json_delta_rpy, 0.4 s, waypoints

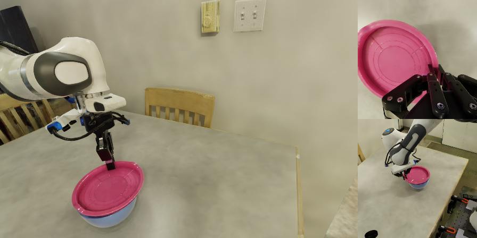R 524 -68 87, -13 -14 -98, 68 71 -19, 11. Camera 280 -467 435, 76 46 -46, 49 -87 -7

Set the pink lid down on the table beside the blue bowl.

{"arm": {"position": {"x": 0.1, "y": 2.8, "z": 15.6}, "rotation": {"roll": 0.0, "pitch": -0.1, "yaw": 0.0}, "grip": 0.00}}
